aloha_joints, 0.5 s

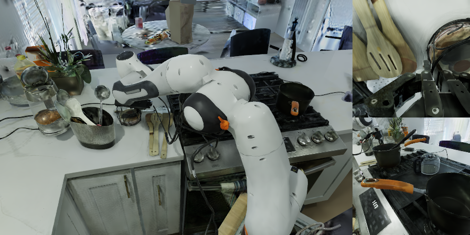R joints -1 29 -10 -88 -7 126 55, 718 -154 68, 12 -21 -97, 88 48 1, 6. Camera 8 440 758, 49 -61 -63, -78 -62 0
[-0.016, 0.499, -0.176, -1.545, -0.124, 2.203, 0.965, 0.07]

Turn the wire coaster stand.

[-0.014, 0.503, -0.180, -1.536, -0.126, 2.188, 0.959, 0.00]
